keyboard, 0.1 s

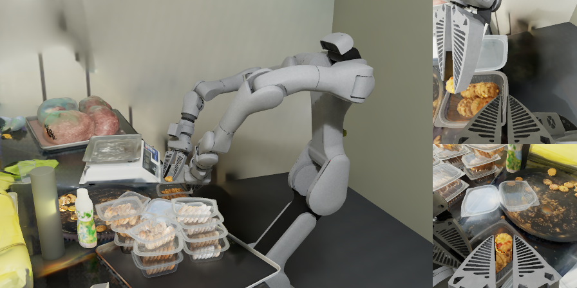R -190 761 1705, -28 79 -55, -89 1 46, 36. L -102 811 1690, -22 74 64, 98 14 17, 9. Base. Camera 859, 0 34 94, 100 0 0

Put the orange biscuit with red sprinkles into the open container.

R> d4 f5 x1 L> x3
